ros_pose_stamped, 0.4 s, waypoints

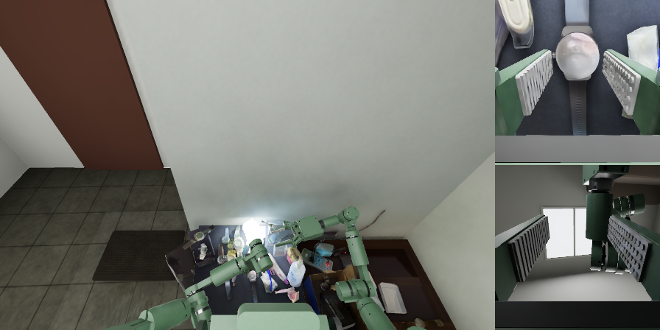R 447 -78 306, -26 96 -11, -97 -26 0, 57. L 382 18 32, -1 0 -100, 9 -100 0, 49. Camera -54 68 1280, 71 -1 -71, 0 -100 2
right_pose: {position: {x: 0.4468, y: -0.0781, z: 0.3062}, orientation: {x: -0.591, y: 0.451, z: 0.531, w: 0.407}}
right_gripper: {position: 0.0566}
left_pose: {position: {x: 0.3823, y: 0.0179, z: 0.0323}, orientation: {x: -0.999, y: -0.043, z: 0.004, w: 0.002}}
left_gripper: {position: 0.0491}

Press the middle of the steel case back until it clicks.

right_pose: {position: {x: 0.4468, y: -0.0780, z: 0.3062}, orientation: {x: -0.591, y: 0.452, z: 0.530, w: 0.407}}
right_gripper: {position: 0.0577}
left_pose: {position: {x: 0.3850, y: 0.0181, z: 0.0418}, orientation: {x: -0.999, y: -0.044, z: 0.004, w: 0.001}}
left_gripper: {position: 0.0487}
